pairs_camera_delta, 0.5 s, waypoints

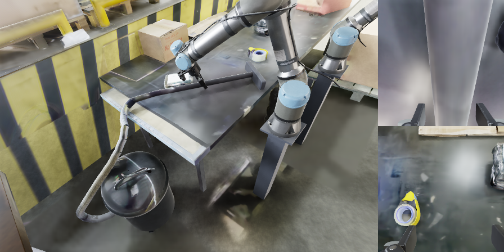R 647 -868 1180, -26 39 88, 68 -58 45, 88. L 98 -262 1227, 52 52 68, -22 -69 69, 61. Camera 753, -12 -69 -72

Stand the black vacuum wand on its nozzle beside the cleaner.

L: position x=+3 y=+2 z=+3 grip=-40
